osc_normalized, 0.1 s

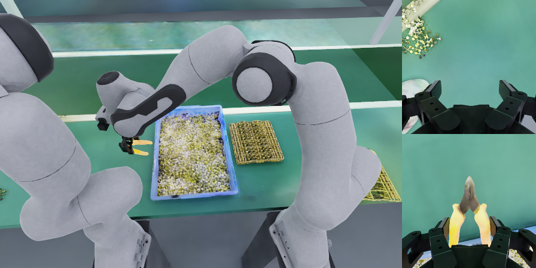R 336 281 110, 0 -1 -100, 98 -21 0, 57. L 371 668 225, 1 0 -100, -57 -82 -1, 85. Camera -236 50 858, 63 -4 -77, -7 -100 0

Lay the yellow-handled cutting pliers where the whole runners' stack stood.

[-0.019, 0.089, -0.004, 0.000, 0.000, 0.000, 0.59, -0.002, 0.003, 0.002, 0.000, 0.000, 0.000, -1.00]
